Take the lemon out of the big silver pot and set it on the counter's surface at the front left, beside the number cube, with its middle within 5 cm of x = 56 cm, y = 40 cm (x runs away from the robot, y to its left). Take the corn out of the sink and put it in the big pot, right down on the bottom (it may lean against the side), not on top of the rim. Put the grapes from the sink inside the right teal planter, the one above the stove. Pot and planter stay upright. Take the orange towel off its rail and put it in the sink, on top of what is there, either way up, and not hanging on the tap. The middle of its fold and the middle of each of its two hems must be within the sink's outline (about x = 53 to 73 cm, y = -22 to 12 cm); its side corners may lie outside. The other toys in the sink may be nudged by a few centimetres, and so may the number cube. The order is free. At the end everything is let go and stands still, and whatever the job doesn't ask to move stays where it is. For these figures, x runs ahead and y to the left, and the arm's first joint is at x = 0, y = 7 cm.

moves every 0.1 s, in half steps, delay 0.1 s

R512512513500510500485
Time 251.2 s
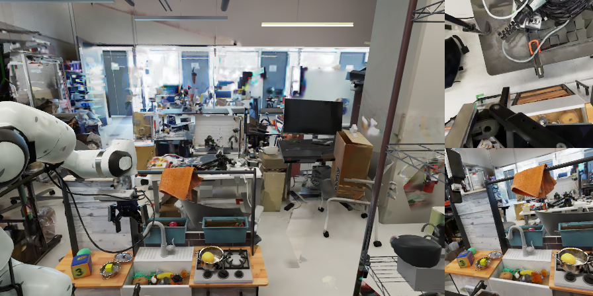C516 R410644444505597477402509517088e382534352

R524524526502518501485
R542540543502530501486
R555550559502540501500
R551546559502538501500
R552548566502540501500
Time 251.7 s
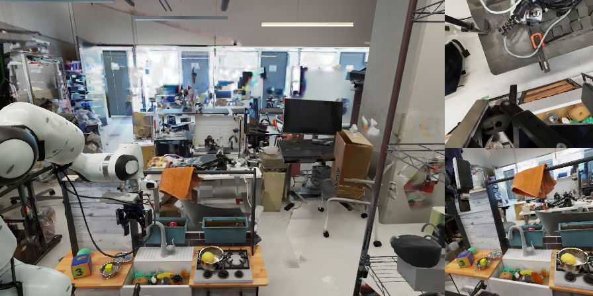C516 R417650449503597477406510531073e384535359

R551548570504542501500
R545540563503536503500
R548540565503538503500
R552544566504542501500
R545538562504538501500
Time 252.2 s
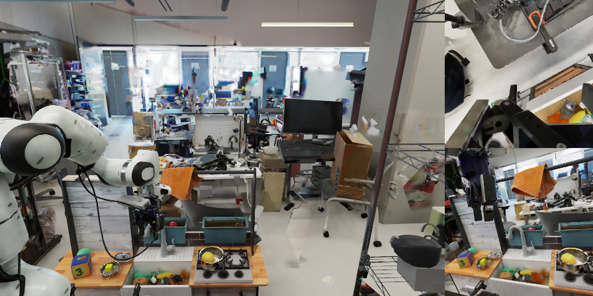C516 R425658458498598478415510551073e388537374

R549542563504540501500
R552546568506542502500
R547538562504538501500
R551542564504538501500
R554546567504540501500
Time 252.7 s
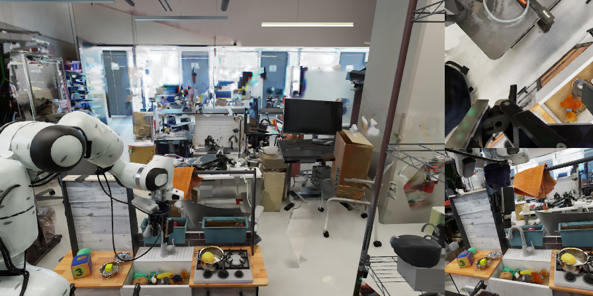C516 R433667466493598481428509569073e393541386

R549540563504536500500
R553544564504538500500
R555546570504542500500
R549540563506538502500
R555544565506540502500
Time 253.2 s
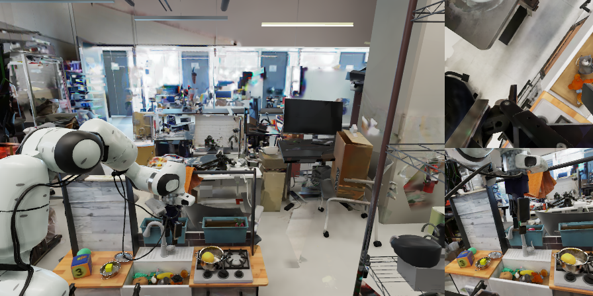C516 R442675475490598484445507583073e397547397

R558546568506542502500
R552540562504538500500
R555544565504538500500
R555546570504540500500
R551540564504536500500
